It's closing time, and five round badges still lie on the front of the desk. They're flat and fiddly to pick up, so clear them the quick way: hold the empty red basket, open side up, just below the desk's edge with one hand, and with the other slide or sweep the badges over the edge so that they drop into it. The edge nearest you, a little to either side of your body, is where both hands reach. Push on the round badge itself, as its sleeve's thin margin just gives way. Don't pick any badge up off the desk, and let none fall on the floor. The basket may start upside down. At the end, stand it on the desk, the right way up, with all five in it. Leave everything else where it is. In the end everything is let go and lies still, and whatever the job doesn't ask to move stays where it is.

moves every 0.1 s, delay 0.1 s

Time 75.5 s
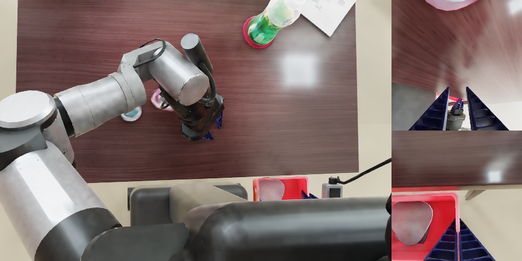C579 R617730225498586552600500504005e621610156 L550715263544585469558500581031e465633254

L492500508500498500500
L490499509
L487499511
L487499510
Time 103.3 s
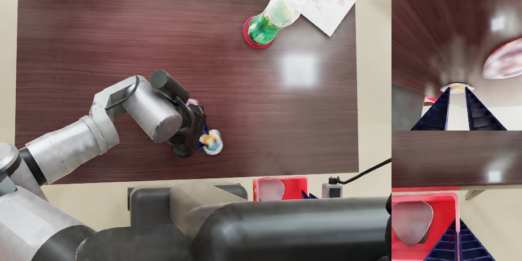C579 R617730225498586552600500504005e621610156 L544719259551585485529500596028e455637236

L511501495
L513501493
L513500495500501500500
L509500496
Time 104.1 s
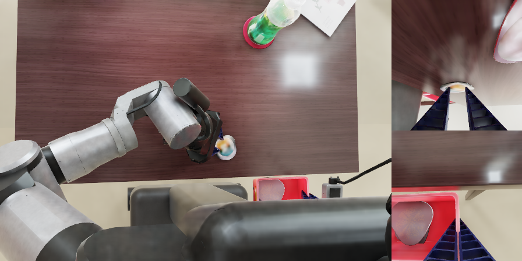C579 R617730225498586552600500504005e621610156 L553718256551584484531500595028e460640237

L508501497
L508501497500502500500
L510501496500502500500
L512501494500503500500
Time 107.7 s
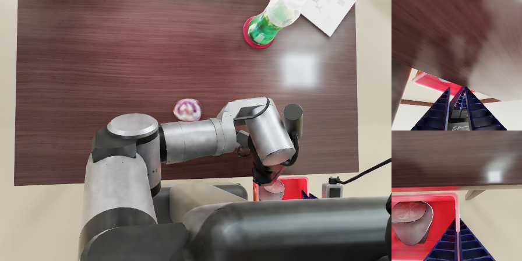C579 R617730225498586552600500504005e621610156 L593719235540585466565500576028e499646249

L494486503e491493513
L491490508
L490496508
L488500510
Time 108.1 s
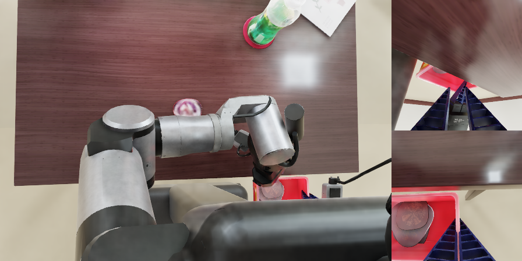C579 R617730225498586552600500504005e621610156 L590715236540585466565500576028e496644252

L488499510
L488499510500499500500
L489499510
L490499509500499499500
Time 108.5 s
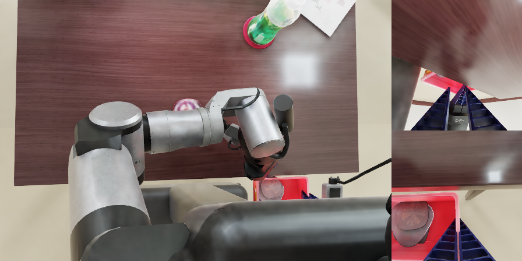C579 R617730225498586552600500504005e621610156 L585715239540585466564500577028e492643253

L489500509
L489500509500498500500e488494506
L489499509e489494506
L489499509
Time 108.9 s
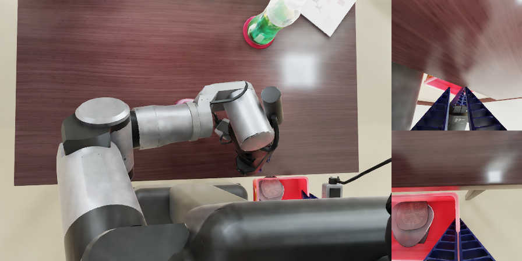C579 R617730225498586552600500504005e621610156 L581715243541585467563500578028e487642254

L489500509
L488500511500498500500
L488499511
L494499506
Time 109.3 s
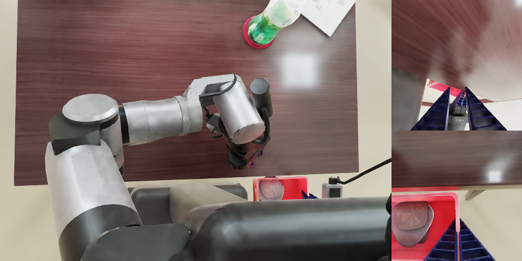C579 R617730225498586552600500504005e621610156 L576716246541585467562500578028e484641255

L494499506
L491499508
L488500510
L489500510500498500500
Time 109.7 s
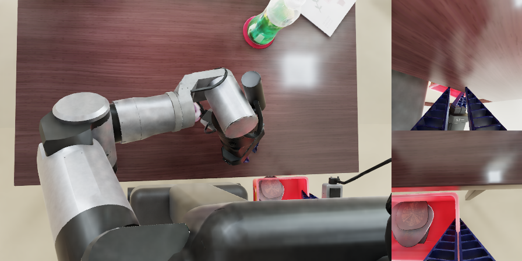C579 R617730225498586552600500504005e621610156 L572715249541585467562500578028e481640255

L489499510
L489499509
L489500509
L492500507
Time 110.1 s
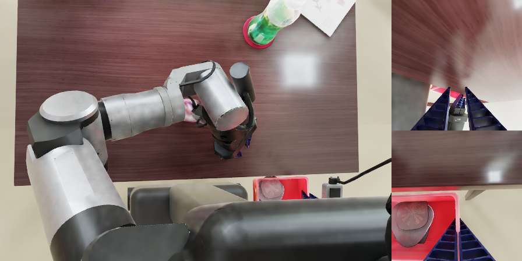C579 R617730225498586552600500504005e621610156 L567715252542585468561500579028e477638256

L492500507500498500500
L490500508
L488500509
L489499510
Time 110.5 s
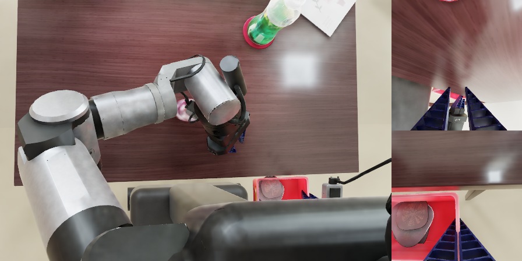C579 R617730225498586552600500504005e621610156 L564715255542585468561500580028e475637256

L488500510
L488500510500498500500
L487500511e492500495
L492500506
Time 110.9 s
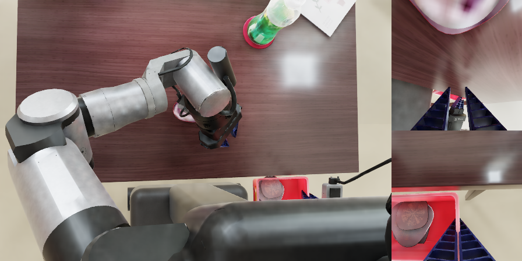C579 R617730225498586552600500504005e621610156 L559715258542585468560500580028e471636256

L493500506
L490500508
L487501511500498500500
L487500511
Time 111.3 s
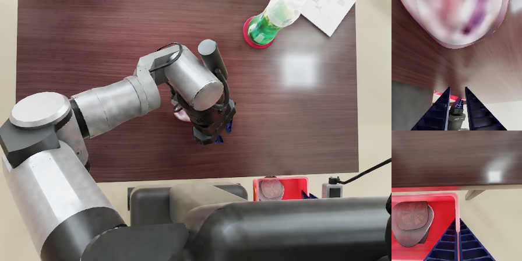C579 R617730225498586552600500504005e621610156 L555715261543585469559500581028e469636254

L487500510
L488500509
L488500509500498501500
L492500507
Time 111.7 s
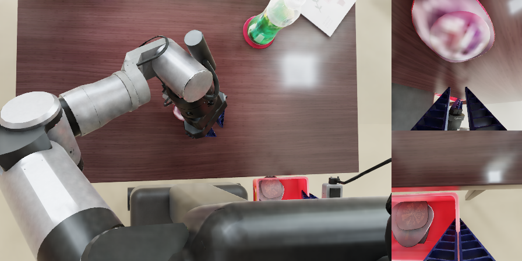C579 R617730225498586552600500504005e621610156 L550715265543585469558500581028e467634254

L492500507
L489500508
L487500511
L487500511500498500500
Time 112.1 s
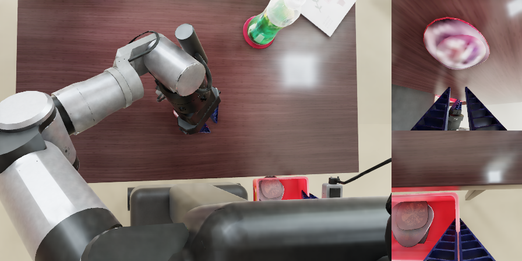C579 R617730225498586552600500504005e621610156 L547715267543585469558500582028e465633254

L488500511
L487500510
L487500509
L492500507
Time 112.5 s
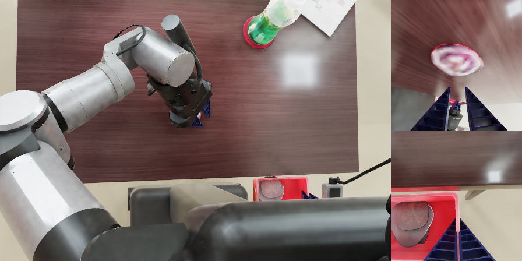C579 R617730225498586552600500504005e621610156 L542715271544585470557500582028e463632254

L492500507501498500500
L490499509
L487500510
L488500509
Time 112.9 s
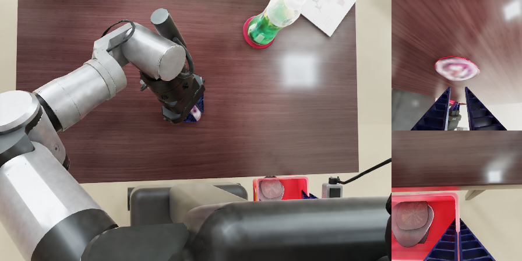C579 R617730225498586552600500504005e621610156 L538715274544585471556499583028e462631254

L488499510
L490499509500498500500
L490500509
L491500507
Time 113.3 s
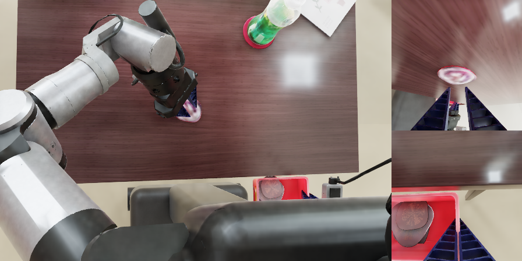C579 R617730225498586552600500504005e621610156 L534715277545585471555499584028e461630254

L493500505
L494500505
L494500505
L493500506
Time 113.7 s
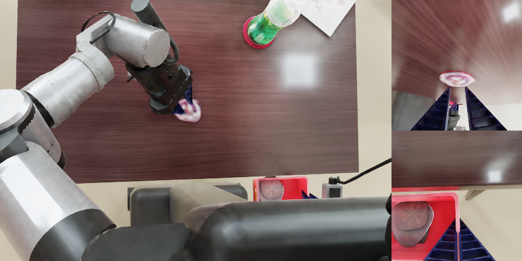C579 R617730225498586552600500504005e621610156 L531716278545585471555500584028e460630255

L494500506
L494501505
L495501505
L495500504500499500500
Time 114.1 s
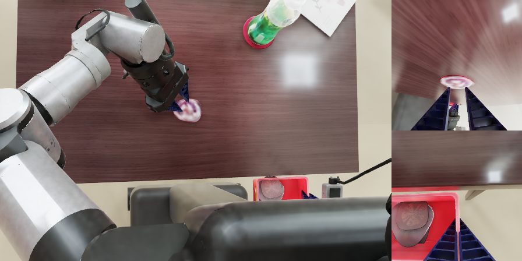C579 R617730225498586552600500504005e621610156 L529716280545585471555500584028e460629255

L496499504
L496500504
L496502503
L498503503
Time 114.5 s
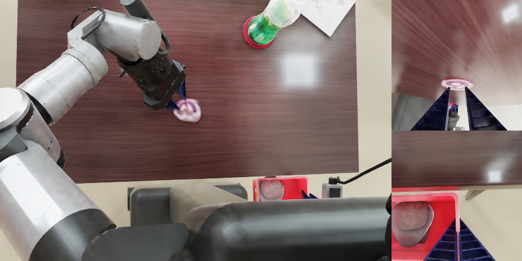C579 R617730225498586552600500504005e621610156 L527716281545585472554500584028e460629255

L499503502
L499503503
L498504503
L499502502
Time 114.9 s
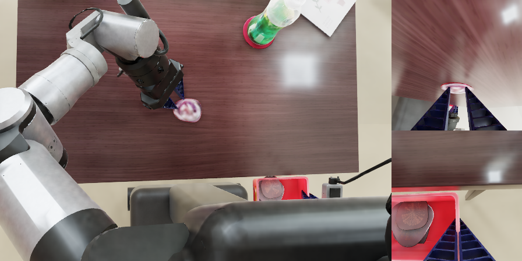C579 R617730225498586552600500504005e621610156 L527718281545585472554500584028e461630255

L500501501
L501501501
hold
hold
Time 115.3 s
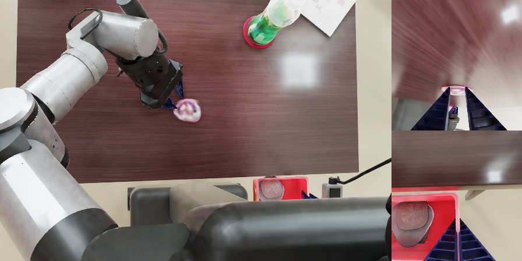C579 R617730225498586552600500504005e621610156 L526719282545585471554500584028e462630255

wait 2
L502500500
L504500498
L508500495
L511501492
L512501490
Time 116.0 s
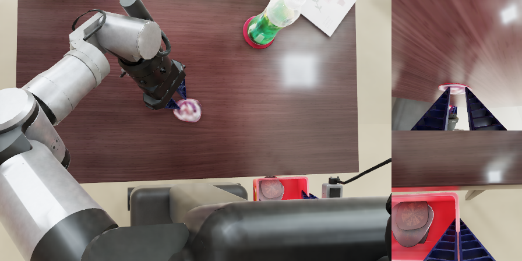C579 R617730225498586552600500504005e621610156 L529719281545585472554499584028e462630255

L512501490
L512501490
L508501493
L507501493
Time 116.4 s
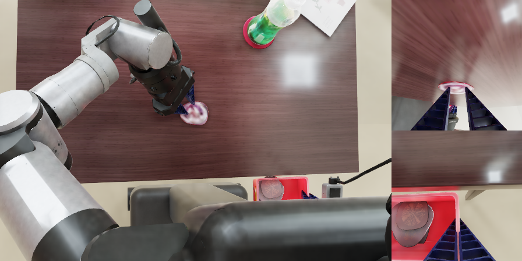C579 R617730225498586552600500504005e621610156 L534719278545585472554499584028e462631254

L509501492
L512501489
L512501489499501501500
L508501492
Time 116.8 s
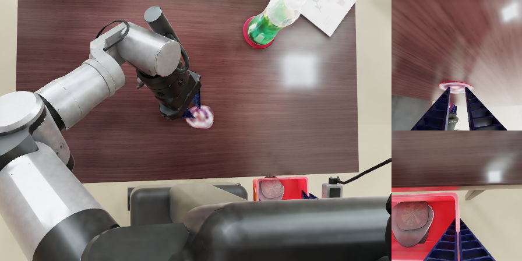C579 R617730225498586552600500504005e621610156 L537718276545585472554499584028e463632254

L507501493
L509501492500501500500
L512501490
L511501490
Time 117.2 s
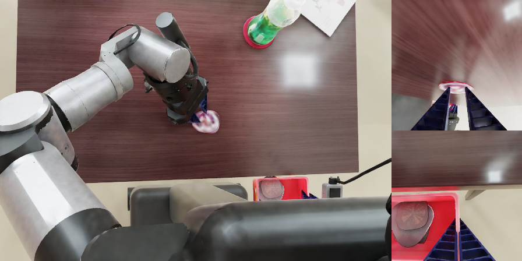C579 R617730225498586552600500504005e621610156 L542719273545585471555500584028e465633254

L507501493
L508501492500501500500
L510502492
L512501489500502500500
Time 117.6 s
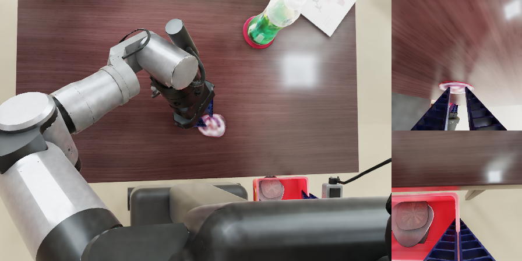C579 R617730225498586552600500504005e621610156 L545718271545585471555500584028e466634254

L511501489
L507501493
L507501494
L509501492
